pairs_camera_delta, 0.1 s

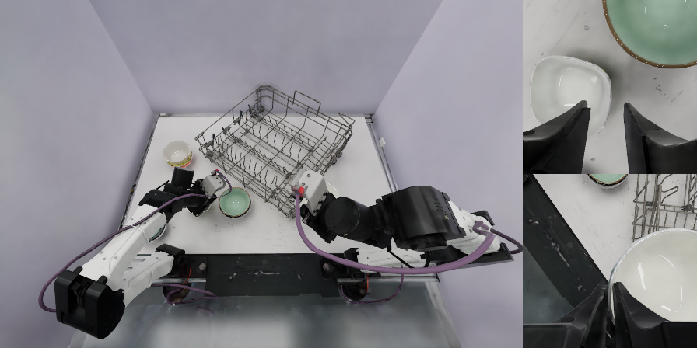R 107 105 520, -57 -4 82, 57 -74 35, 4. L -208 108 809, 36 5 93, 63 72 -29, 30. Camera 853, 0 -51 -86

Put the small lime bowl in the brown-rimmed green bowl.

R: position x=+0 y=+0 z=+0 rotation rx=+0.0 ry=+0.1 rz=-0.1 grip=-4 | L: position x=-4 y=+6 z=+8 rotation rx=+1.9 ry=-0.2 rz=+3.4 grip=+1
